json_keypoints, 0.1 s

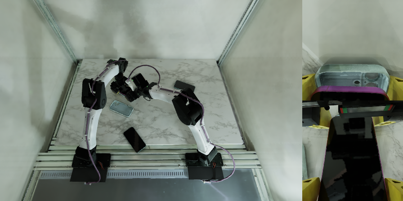R 411 110 54, 39 54 -75, 78 -63 -5, 72. L 477 195 13, 5 8 -100, 79 -61 -1, 75. Camera -110 -8 851, 50 -1 -87, -1 -100 1
{"right": {"points": [364.3, 45.3, 143.6, 374.9, 138.6, 55.9, 446.1, 80.8, 51.2]}, "left": {"points": [470.9, 185.3, 132.5, 514.4, 166.0, 12.6, 438.9, 223.8, 13.5]}}

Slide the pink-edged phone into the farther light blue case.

{"right": {"points": [361.6, 46.5, 138.2, 378.8, 131.8, 47.1, 437.5, 82.4, 44.2]}, "left": {"points": [466.5, 185.8, 105.7, 498.3, 170.2, -17.1, 428.6, 223.6, -10.4]}}
